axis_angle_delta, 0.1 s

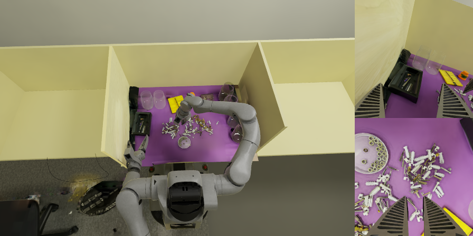R 514 -17 61, 12 11 -99, 58 80 16, 33. L 348 265 157, 92 1 -39, 14 -94 30, 119. Camera -121 33 1352, 46 -2 -89, -4 -100 0

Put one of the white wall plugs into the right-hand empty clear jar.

right position: 0.2 -3.7 0.0; rotation: -0.64 0.67 -0.38 1.4; gripper: 3.4
